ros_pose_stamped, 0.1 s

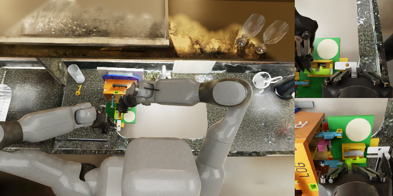R 357 153 166, 2 50 -86, -100 3 -1, 12. L 253 151 135, -1 -37 -93, -100 3 0, 14. Camera 50 -5 1217, 33 -1 -94, 1 -100 1
right_pose: {position: {x: 0.3568, y: 0.1526, z: 0.1663}, orientation: {x: -0.673, y: 0.692, z: 0.179, w: 0.189}}
right_gripper: {position: 0.0117}
left_pose: {position: {x: 0.2530, y: 0.1514, z: 0.1352}, orientation: {x: 0.684, y: -0.704, z: 0.133, w: 0.136}}
left_gripper: {position: 0.0138}

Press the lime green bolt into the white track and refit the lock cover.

right_pose: {position: {x: 0.3571, y: 0.1518, z: 0.1605}, orientation: {x: -0.674, y: 0.692, z: 0.178, w: 0.188}}
right_gripper: {position: 0.0000}
left_pose: {position: {x: 0.2528, y: 0.1512, z: 0.1352}, orientation: {x: 0.685, y: -0.703, z: 0.133, w: 0.136}}
left_gripper: {position: 0.0001}
